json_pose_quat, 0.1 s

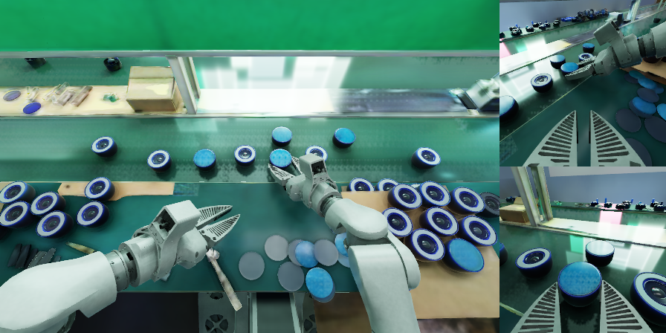R 645 -40 25, 79 32 -53, 38 -93 -1, 69. L 451 111 102, 53 -58 -62, -73 -68 0, 21. Camera 286 63 593, 52 0 -85, 0 -100 0
{"right": {"position": [0.645, -0.040, 0.025], "rotation": [0.096, -0.858, -0.166, -0.477], "gripper": 0.069}, "left": {"position": [0.451, 0.111, 0.102], "rotation": [0.175, 0.825, -0.359, 0.400], "gripper": 0.021}}

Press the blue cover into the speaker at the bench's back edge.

{"right": {"position": [0.646, -0.041, 0.021], "rotation": [0.094, -0.857, -0.170, -0.477], "gripper": 0.066}, "left": {"rotation": [0.174, 0.825, -0.358, 0.400]}}
